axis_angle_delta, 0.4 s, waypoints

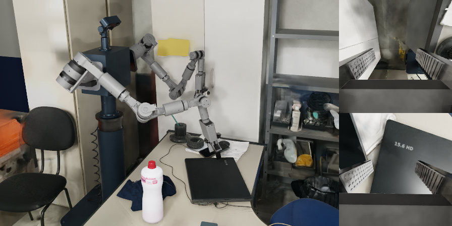R 605 -78 60, 24 15 -96, 61 -79 3, 81. L 371 443 150, -2 2 -100, 0 -100 -2, 81. Camera 943 -1673 877, -32 88 -34, 94 35 0

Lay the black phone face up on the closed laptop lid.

right position: -4.9 12.8 2.2; rotation: 0.03 -0.59 0.81 10.9; gripper: 8.0
left position: 0.2 0.2 0.2; rotation: -0.22 -0.96 -0.17 0.2
